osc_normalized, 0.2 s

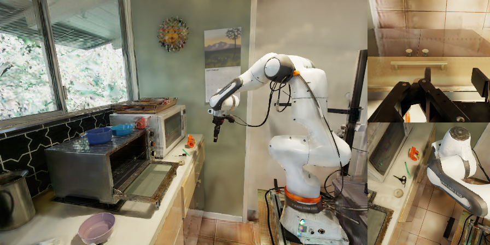R 422 -405 342, 13 2 -99, -10 99 1, 60. Camera 198 756 737, 35 -91 -22, -93 -35 -4

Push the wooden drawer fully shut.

[0.000, 0.000, 0.000, 0.000, 0.000, 0.000, -0.36]
